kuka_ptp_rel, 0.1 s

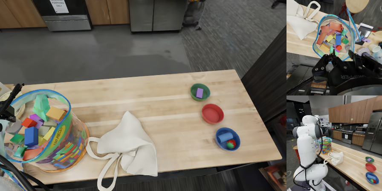R joints 37 11 -1 -80 -5 100 33, 535 373 364, 15 2 -99, -7 100 1, 59. Camera 229 -10 826, 51 -14 -85, -27 -96 0

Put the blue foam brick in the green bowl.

PTP_REL {A1 0.03, A2 -0.22, A3 -0.06, A4 -2.54, A5 -0.05, A6 2.33, A7 0.19}
GRIP(58.0)
